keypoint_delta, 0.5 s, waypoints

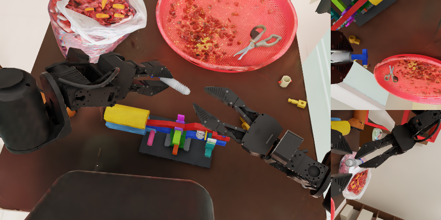R 86 544 301, -77 7 64, 59 -31 75, 38. L -4 554 362, 68 64 37, 38 -73 57, 20. Camera 819, 0 89 45, 100 0 0

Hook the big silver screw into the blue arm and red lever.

R500500500502499503497501496 L508495496497507493506490508
